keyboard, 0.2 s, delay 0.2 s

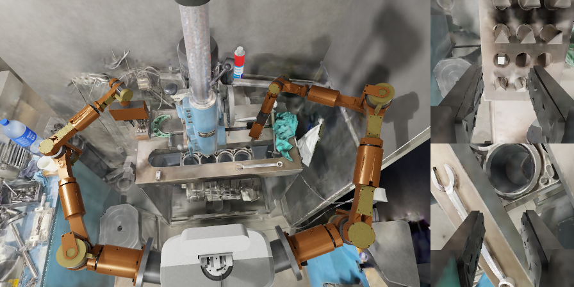R 170 970 578, -18 96 -21, 42 27 87, 20. L -406 985 670, 0 100 0, 100 0 8, 24. Camera 1084, -1 87 49, 100 1 0

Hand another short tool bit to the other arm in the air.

R> d28 f27 w51 i3 e9 l4
